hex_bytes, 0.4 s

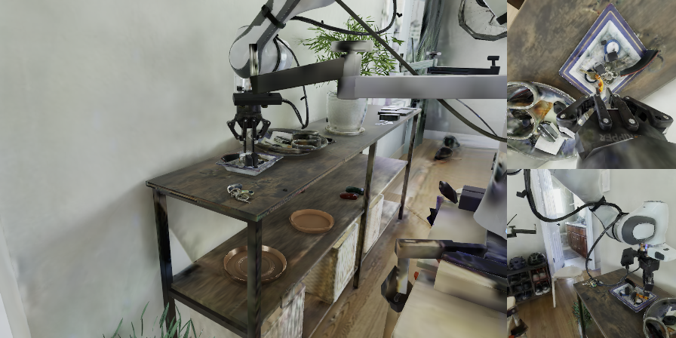R -15 277 1019, -1 100 -1, -98 -1 -19, 20. Camera 322, 0 32 95, 100 0 0

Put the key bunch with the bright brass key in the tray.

AE08DC69D8037F57C8868
